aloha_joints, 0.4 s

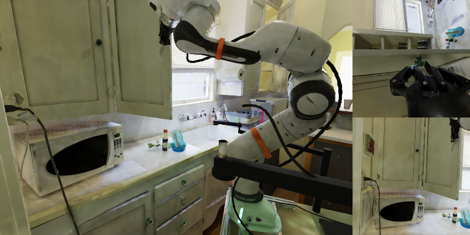R joints -27 -50 31 -109 -36 113 -35, 393 24 721, 61 -76 -24, -17 18 -97, 30. Camera 8 795 549, 37 -90 -21, -93 -38 0
[-0.466, -0.877, 0.536, -1.905, -0.637, 1.977, -0.608, 0.34]

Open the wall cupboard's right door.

[-0.516, -0.871, 0.575, -1.876, -0.647, 1.941, -0.565, 0.00]
